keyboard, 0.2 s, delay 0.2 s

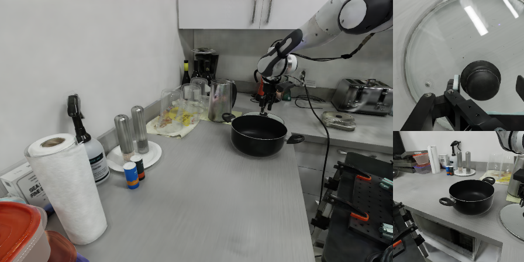R 402 419 1021, 2 100 -2, -75 0 -66, 70. Camera 492, 0 48 88, 100 -1 0

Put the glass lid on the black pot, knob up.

> f6
